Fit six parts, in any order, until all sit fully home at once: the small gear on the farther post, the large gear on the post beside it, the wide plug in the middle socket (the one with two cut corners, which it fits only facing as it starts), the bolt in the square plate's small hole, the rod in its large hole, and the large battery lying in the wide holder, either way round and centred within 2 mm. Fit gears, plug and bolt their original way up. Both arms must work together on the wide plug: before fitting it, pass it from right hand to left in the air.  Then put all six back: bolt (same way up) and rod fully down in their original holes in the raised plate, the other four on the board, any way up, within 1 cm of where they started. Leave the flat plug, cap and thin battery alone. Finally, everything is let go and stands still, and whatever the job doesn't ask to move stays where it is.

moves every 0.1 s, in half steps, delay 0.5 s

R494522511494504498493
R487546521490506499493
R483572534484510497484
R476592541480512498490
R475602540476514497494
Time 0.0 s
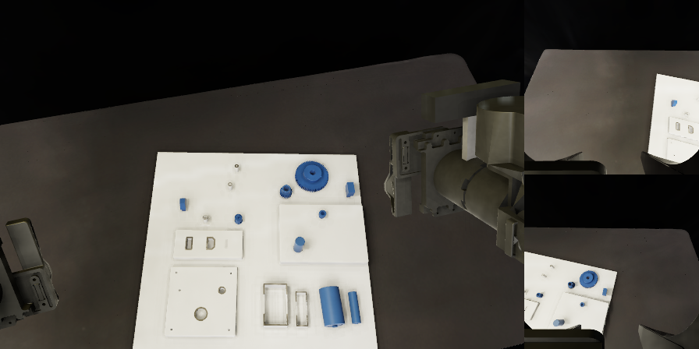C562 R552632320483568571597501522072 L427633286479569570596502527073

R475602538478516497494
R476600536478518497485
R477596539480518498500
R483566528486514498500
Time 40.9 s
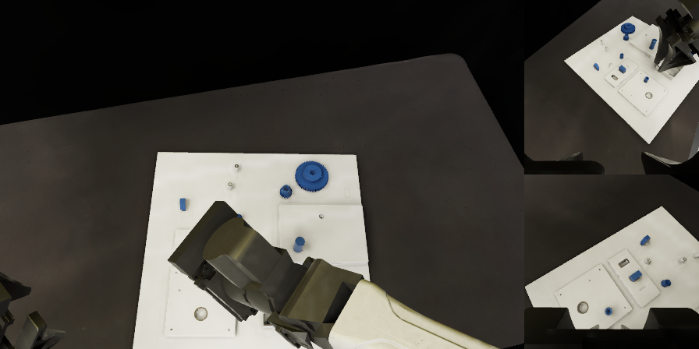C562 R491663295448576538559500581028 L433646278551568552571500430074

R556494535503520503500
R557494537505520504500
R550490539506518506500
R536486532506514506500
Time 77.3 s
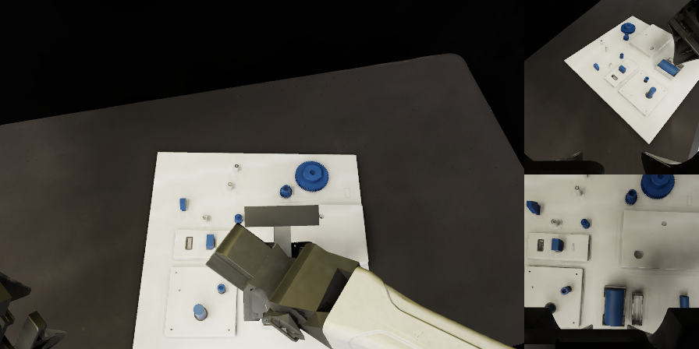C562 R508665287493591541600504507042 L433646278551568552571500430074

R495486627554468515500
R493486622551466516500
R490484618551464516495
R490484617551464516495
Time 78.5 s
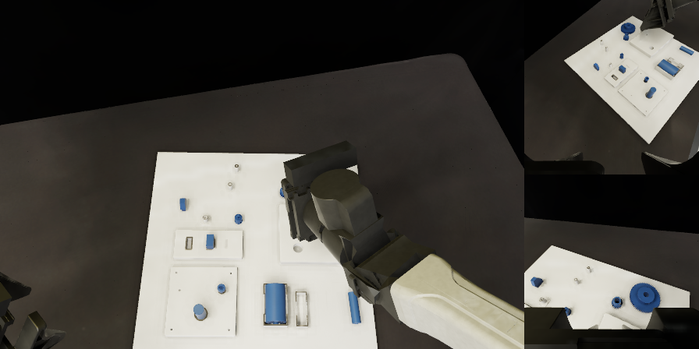C562 R514667329462553576590503543031 L433646278551568552571500430074

R498534520506494500500
R503538518
R505540518
R507540517
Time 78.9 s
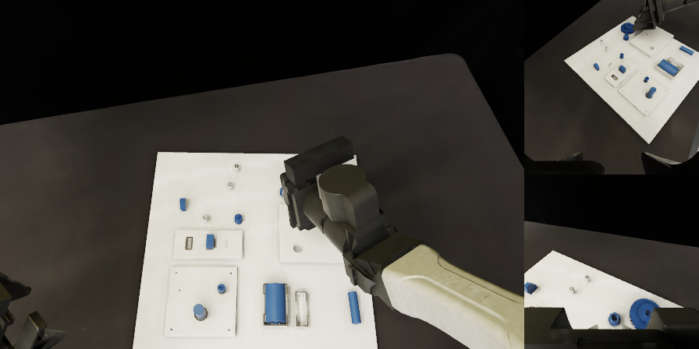C562 R514669334458547577588502547031 L433646278551568552571500430074

R508536513
R507528511
R507524511
R508524509
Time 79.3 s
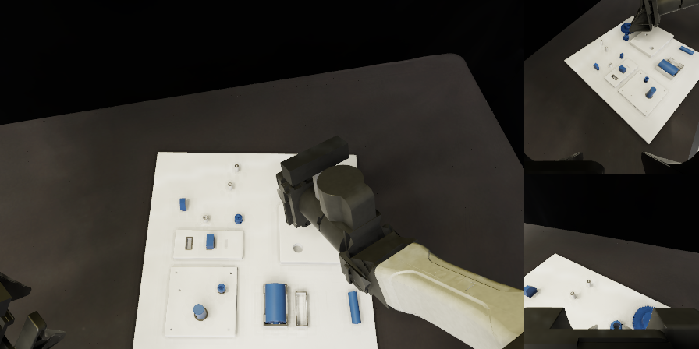C562 R513671336456545578587501549031 L433646278551568552571500430074

R508526509
R508526507
R509524505
R506516502
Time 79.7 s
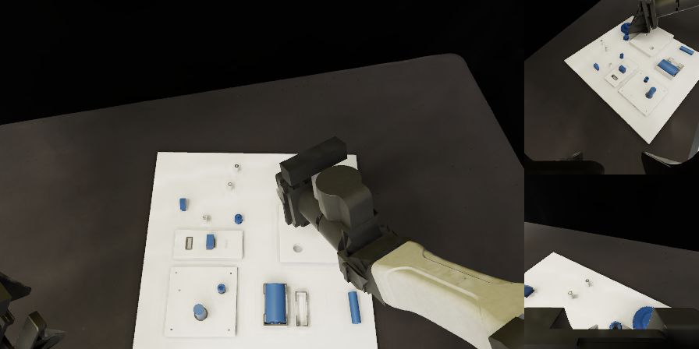C562 R513672337456545578587501549031 L433646278551568552571500430074

R502506501
hold
hold
hold
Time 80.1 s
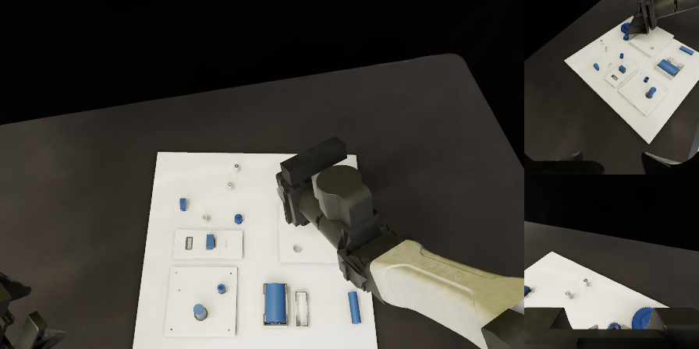C562 R514675338456545578587501549031 L433646278551568552571500430074

hold
hold
R501508504
R499512510500500500500
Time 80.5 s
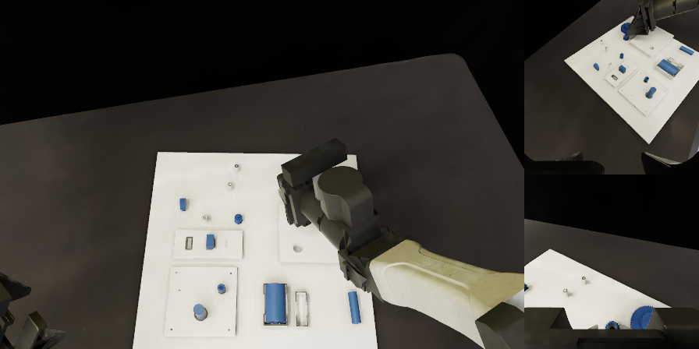C562 R513675338455544578587500550031 L433646278551568552571500430074

R498514512
R496512513
R493504517
R492500518507500504500
R492496518507500504500
R493494517507500504500
